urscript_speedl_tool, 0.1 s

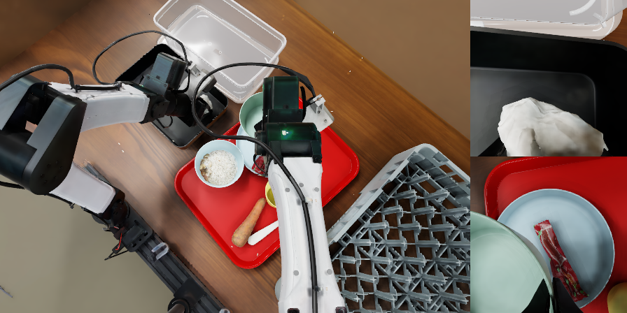R 113 624 222, 20 91 37, 58 19 -79, 5. L -76 750 346, 49 82 28, 72 -20 -67, 39. Camera 772, 1 96 27, 100 -1 0

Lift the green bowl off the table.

speedl(in_tool([-0.003, 0.000, 0.004, 0.02, 0.00, -0.02]), a=5) # right
rq_move(255) # right
speedl(in_tool([0.000, 0.000, 0.000, 0.00, 0.00, 0.00]), a=5) # left
rq_move(156) # left
